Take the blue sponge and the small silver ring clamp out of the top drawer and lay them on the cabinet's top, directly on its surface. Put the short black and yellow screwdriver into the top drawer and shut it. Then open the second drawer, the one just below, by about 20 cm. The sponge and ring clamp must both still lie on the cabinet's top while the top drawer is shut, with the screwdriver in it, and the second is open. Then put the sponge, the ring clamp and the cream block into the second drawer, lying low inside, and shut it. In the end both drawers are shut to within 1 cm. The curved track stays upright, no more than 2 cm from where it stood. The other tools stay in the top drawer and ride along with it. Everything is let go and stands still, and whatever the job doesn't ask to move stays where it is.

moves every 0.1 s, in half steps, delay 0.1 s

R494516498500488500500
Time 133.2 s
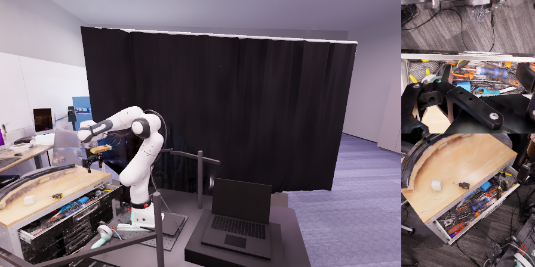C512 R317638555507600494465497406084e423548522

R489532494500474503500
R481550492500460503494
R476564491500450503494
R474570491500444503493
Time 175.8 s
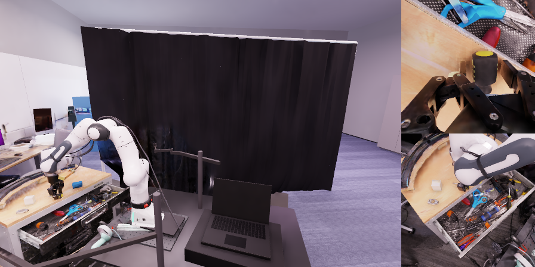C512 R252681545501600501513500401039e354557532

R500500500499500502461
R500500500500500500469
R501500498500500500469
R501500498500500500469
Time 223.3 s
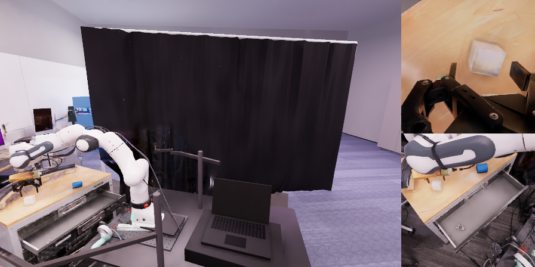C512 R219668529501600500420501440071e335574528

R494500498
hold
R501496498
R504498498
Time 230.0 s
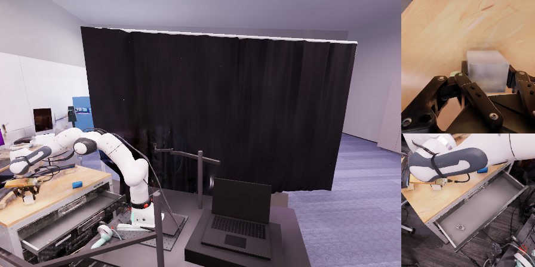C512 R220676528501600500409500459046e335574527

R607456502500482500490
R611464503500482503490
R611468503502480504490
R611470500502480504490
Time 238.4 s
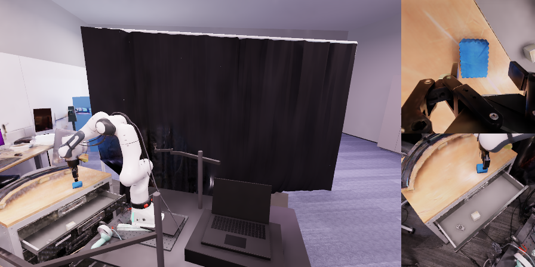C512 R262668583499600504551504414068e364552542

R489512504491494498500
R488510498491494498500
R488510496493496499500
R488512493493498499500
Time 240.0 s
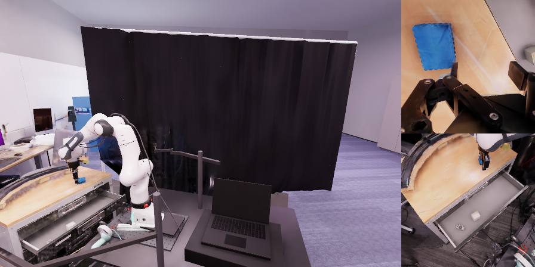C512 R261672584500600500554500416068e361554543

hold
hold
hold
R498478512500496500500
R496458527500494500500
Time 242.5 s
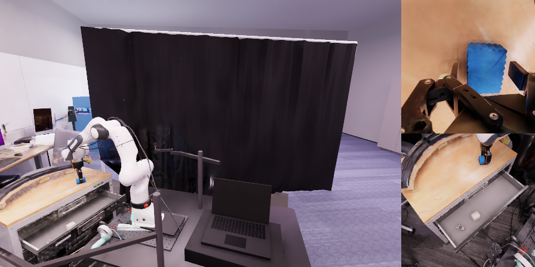C512 R257680600501600501561500421068e352562550

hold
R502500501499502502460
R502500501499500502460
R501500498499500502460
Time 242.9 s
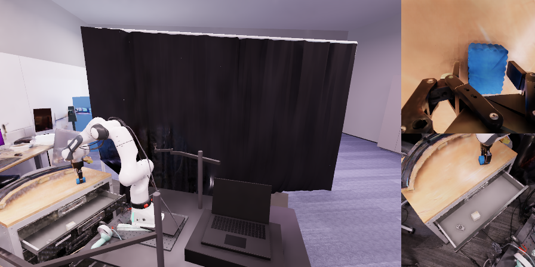C512 R257680601500600500561500421054e352562550

R501500498500500500460
R503500497500500500460
R503500497500500500464
R503500497500500500464
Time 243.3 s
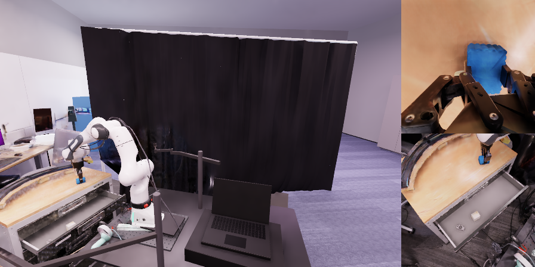C512 R257680601500600500561500421036e352562551

R503500497500500500464
hold
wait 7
R507470495501502498490
R509440489501504498490
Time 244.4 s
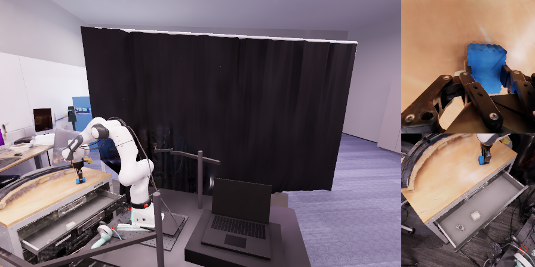C512 R257680600500600500561500421036e353561550

R525440466501514498490
R541448443500524497490
R556468425500530497490
R564482415501532496490
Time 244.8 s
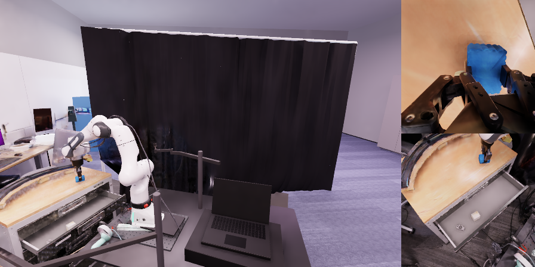C512 R260674595499600499554500416036e358557547

R565488414501532496490
R563490417504532498490
R560490423504532501490
R559490424504534501490
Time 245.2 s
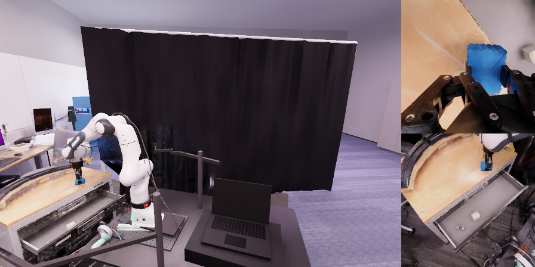C512 R269673581500600498541498409036e366552542

R561490426506534499490
R558488426506534499490
R557496427507534501490
R555504429507536501490
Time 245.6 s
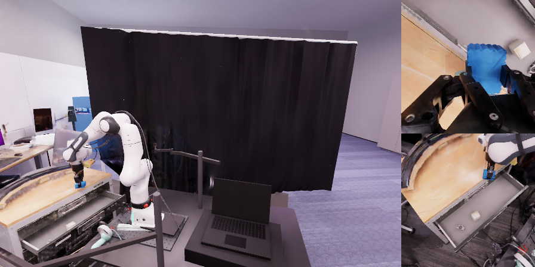C512 R277674569501600498524498403036e373548538

R548526438507538501490
R541544446504538501490
R530564463504538501490
R520576475504536501490
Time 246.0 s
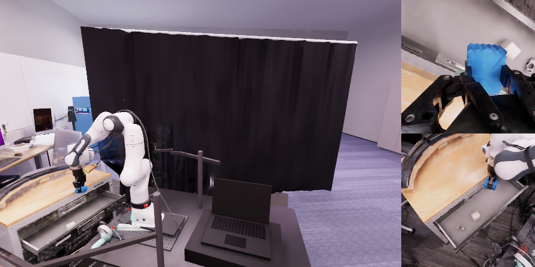C512 R285680559500600498506498400036e377547535

R511584483504534501490
R501592486504534498490
R497598487504532498490
R492600488504530498490
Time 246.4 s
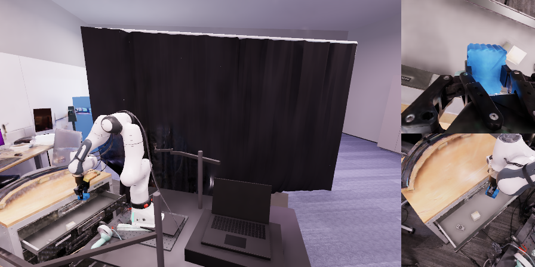C512 R289692556500600499488499401036e372548536

R490602490504524498490
R488604493501520498490
R487604497501514498490
R484602500501510498490
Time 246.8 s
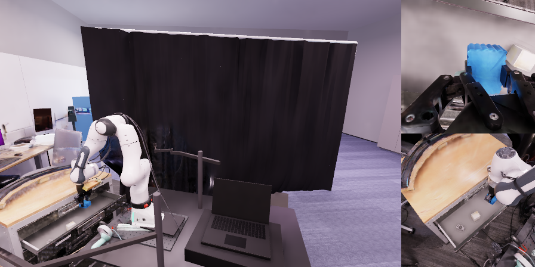C512 R290706554500600499478499402036e362553538

R482596500501506498490
R476592501
R473566501
R472560503
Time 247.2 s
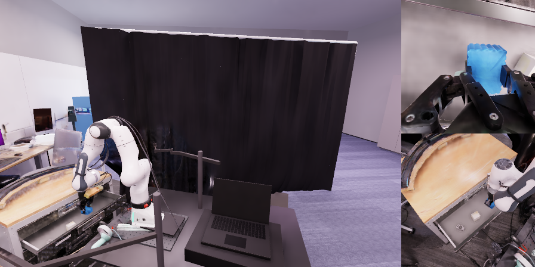C512 R291718554500600500477500403036e353558540

R472554503
R472546503
R475544503
R475542503
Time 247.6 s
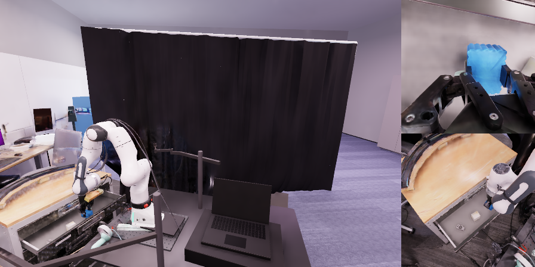C512 R291723554500600500477500403036e348562541

R475540503
R475534503
R476534504
R476532504
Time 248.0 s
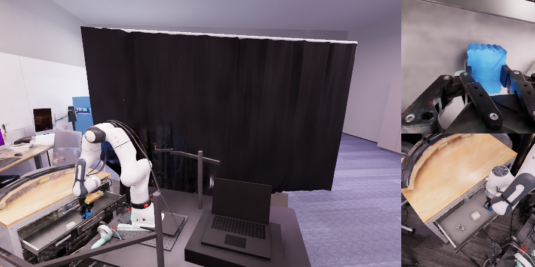C512 R291727554501600500477500403036e345565541

R477532502
R477532502
R477528502
R479522504
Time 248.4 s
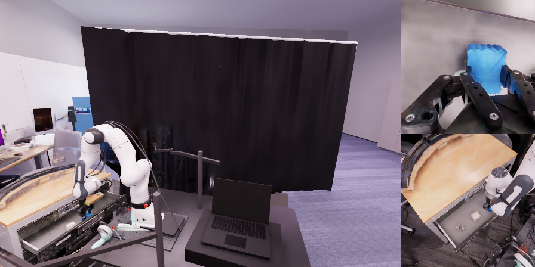C512 R291730554501600500477500403036e343567542

R479518504502504501529
R479514504502504501529
R479512504502504501529
R479512504501504498520
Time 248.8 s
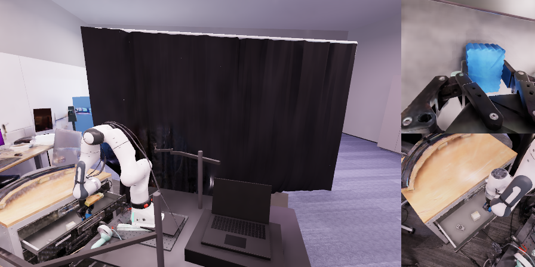C512 R290730554500600500476500403053e342568542

R482512503501502498510
R489510501
R496508502
R500502503
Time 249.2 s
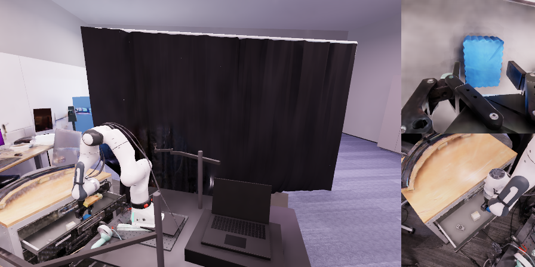C512 R287732554500600500475500403063e341569542

R505498504
R505496504
R506494502
R504494501
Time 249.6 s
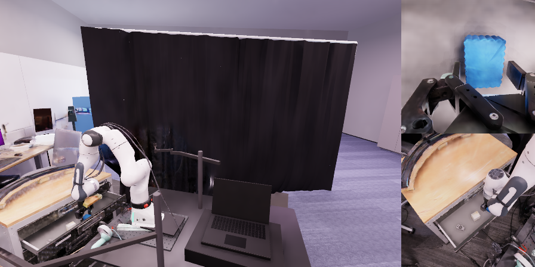C512 R287732554500600500475500403063e340570542

R503494500
R501494498
R501494498
R501494498
R501494498
R503496500
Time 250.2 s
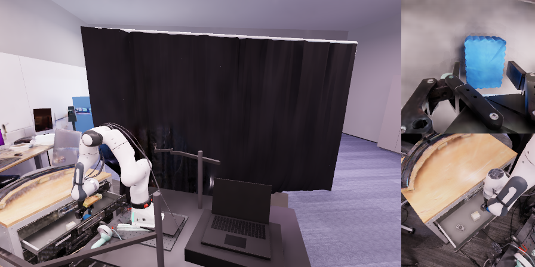C512 R288732554501600500475501403063e340570541

R503496500
R503498500
R503500500
R506500499
R506500499
hold
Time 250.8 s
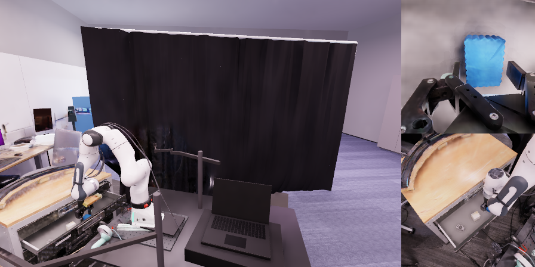C512 R288732554501600500475501403063e340569541

hold
hold
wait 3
R497464500
R497426500
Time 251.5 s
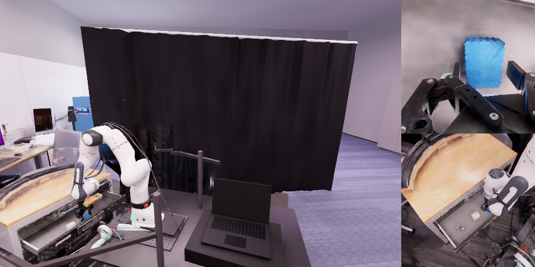C512 R288731554501600500475501403063e342567541

R507388495
R516362490500502500500
R543382473500506503500
R564414457500510503500
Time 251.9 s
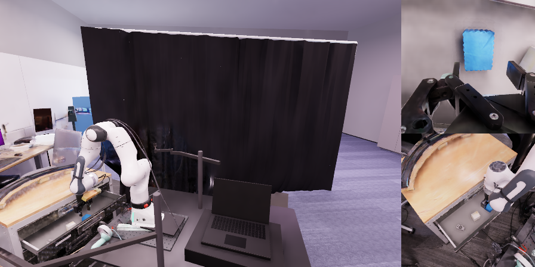C512 R287716554500600500475500403063e352560539

R584454445502512501500
R590480440502514501500
R586492441502514504500
R580494444502514507500
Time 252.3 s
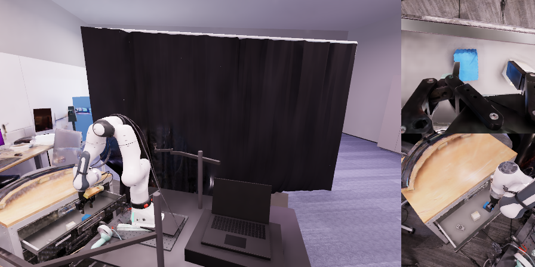C512 R300710545500600500469500405063e363552534

R575494445504514508500
R574494444504514508500
R558514454504512508500
R544538461502510507500
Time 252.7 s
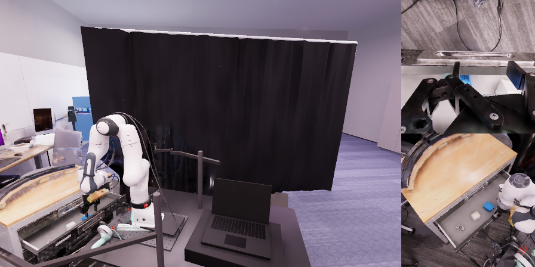C512 R312711537498600501462501407063e367550531

R517564483502506507500
R495586496
R477586507
R466580511
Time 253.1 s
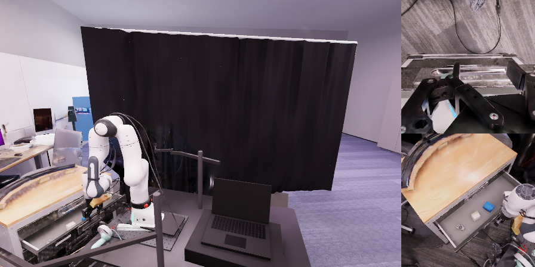C512 R316717534495600502460500408063e362552530

R456560513
R451542512
R452528515
R453520513
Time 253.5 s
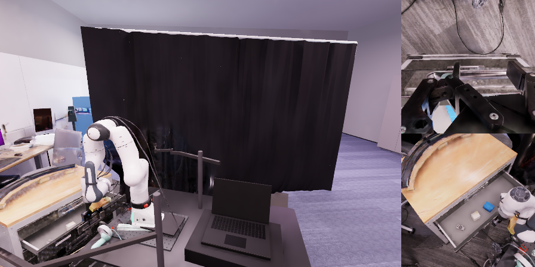C512 R312723536496600503459501409063e354557530

R446518518501500506500
R441518522502498507500
R418518531506498515500
R396516542508498522500
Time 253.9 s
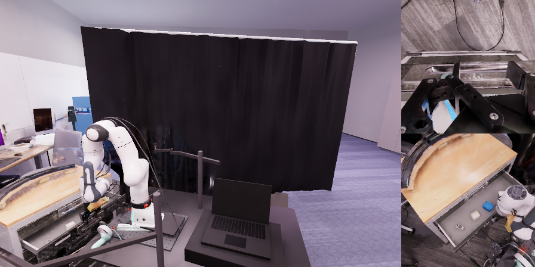C512 R307723538494600503459501409064e351559530

R380518549511498527500
R373518551513498529500
R370518552514498530500
R370518552514498530500
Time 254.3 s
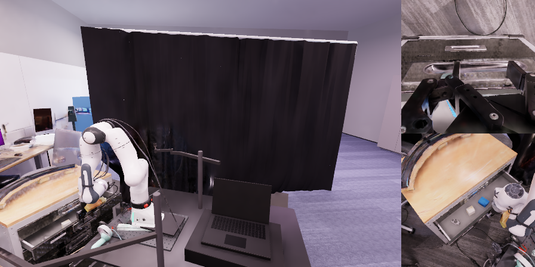C512 R295724543483598508459500409064e346563529

R373518551514498530500
R373518551514498530500
R378518548513498529500
R384518547513498529500
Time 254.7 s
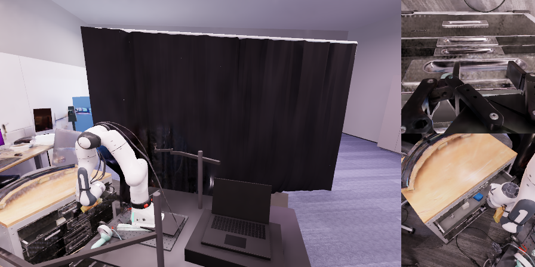C512 R281724549471595513458500409064e340568527

R392518544513498526500
R402518539512498523500
R424518531509496518500
R436518525507496513500
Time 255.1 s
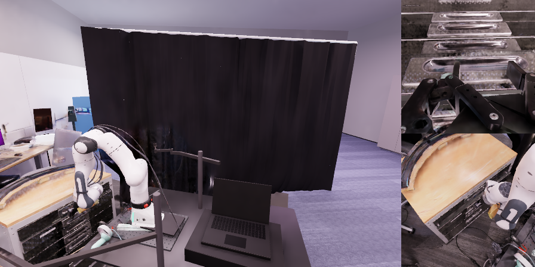C512 R270724554462591517458499409064e336573526

R444518521507496511500
R448516520506498508500
R448516520505498507500
R451514519503498505500
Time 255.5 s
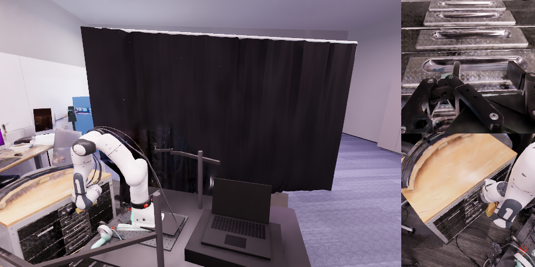C512 R266724556459589518458500409064e334576526

R452514518503498505500
R453514516
R448514520
R441512522
R440512523
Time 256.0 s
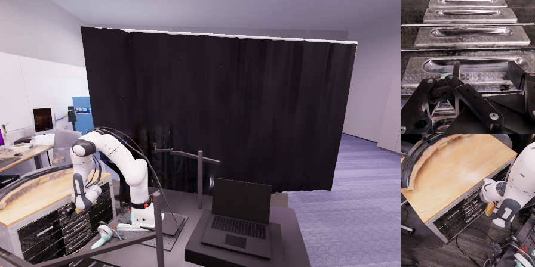C512 R266725556460590518459500409064e333576526

R440512523
R440510523502498507500
R440510523502498507500
R440510523502500507500
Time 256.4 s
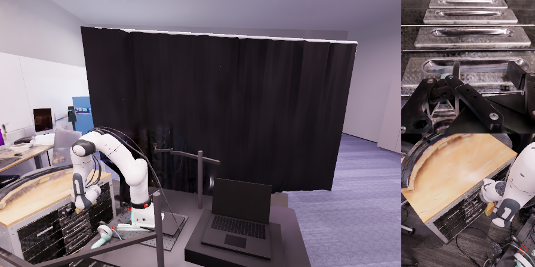C512 R266725556460590518459501409064e333576526

R440510523502500507500
R440508523502500507500
R440508523502500507500
R440508523501500508500
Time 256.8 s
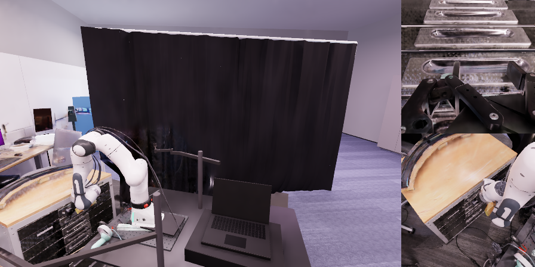C512 R266725556461590518459501409064e333576526

R464500512501500508500
R487492503501500508500
R511484493501500508500
R534476484502500507500
R550460476498500499507
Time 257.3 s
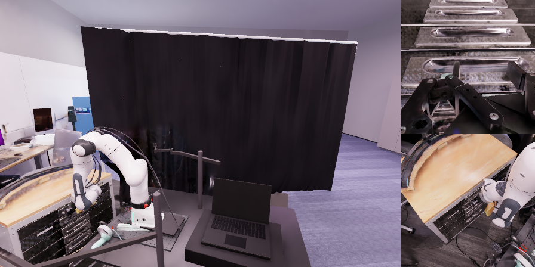C512 R266724556459589519459500409064e335575525

R561446470496498492507
R567414465491498480518
R575388465487498469513
R557404471487498474510
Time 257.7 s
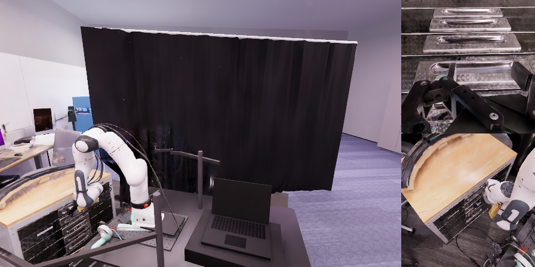C512 R275717552466592517458501409083e343567525

R539428478490496484500
R527464486494496492500
R519494495499496494500
R512508502
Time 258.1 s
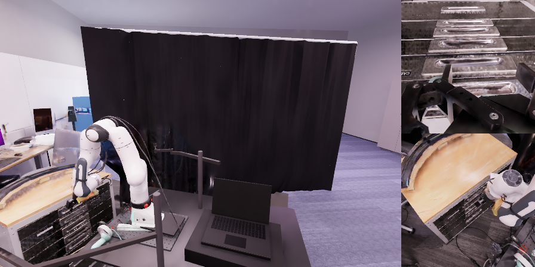C512 R279706549471595512458499409084e355556526

R506510502
R499508502
R496506502
R494504501
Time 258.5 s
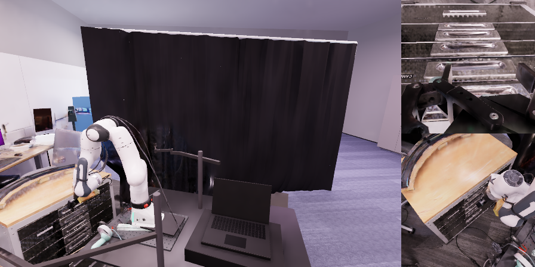C512 R280707549472595513459500409084e355556526

R494504501
R494502501
R493502502
R493502502
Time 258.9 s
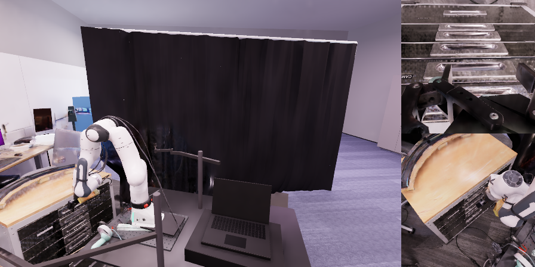C512 R280708549472595513460501408084e355556526

R496500502
hold
hold
hold
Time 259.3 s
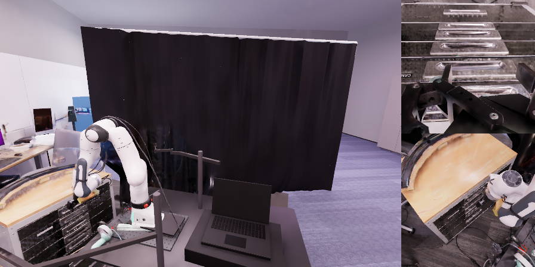C512 R279708550472595513460501408084e354557526

hold
hold
hold
hold
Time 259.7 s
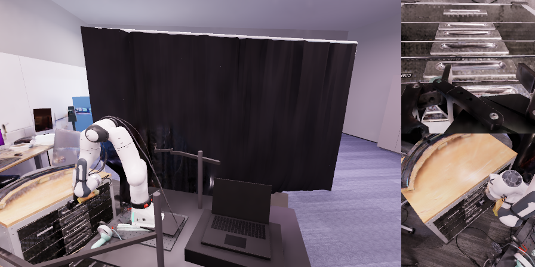C512 R279708550472595513460501408084e354557526

hold
hold
hold
hold
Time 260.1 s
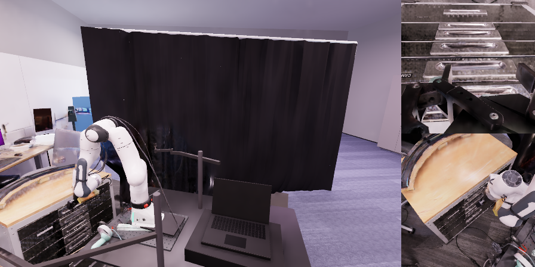C512 R279708550472595513460501408084e354557526

hold
hold
hold
hold
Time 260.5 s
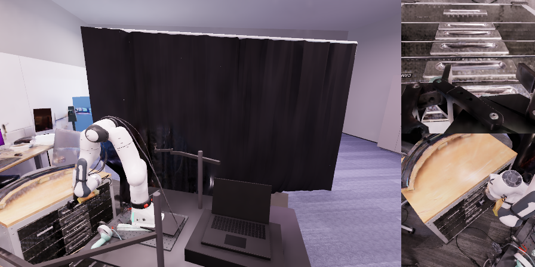C512 R279708550472595513460501408084e354557526

done
